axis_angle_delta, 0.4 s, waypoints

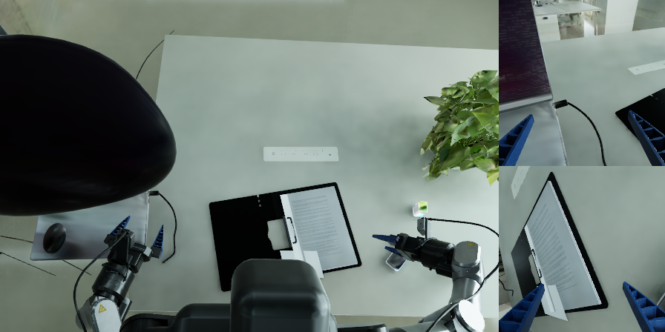R 347 -436 93, 40 60 -69, -23 -66 -71, 87. L 342 320 255, 94 -23 -25, -24 -97 -2, 101. Camera -1 25 1364, 44 -1 -90, 2 -100 2

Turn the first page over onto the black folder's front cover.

right position: -0.4 1.0 -1.4; rotation: 0.69 0.72 -0.05 0.3; gripper: 1.3
